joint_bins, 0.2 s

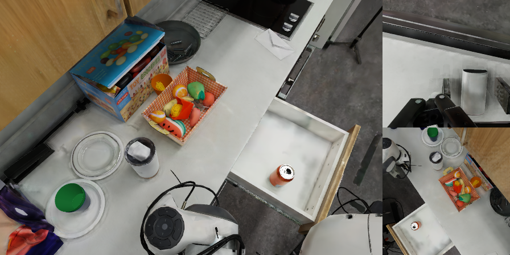R joints 16 34 19 -98 -15 129 12, 564 356 213, -1 -1 -100, -49 87 -1, 53. Camera 514 348 1004, 34 -29 -89, -64 -77 0

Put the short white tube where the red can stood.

128 128 128 128 128 128 128 153
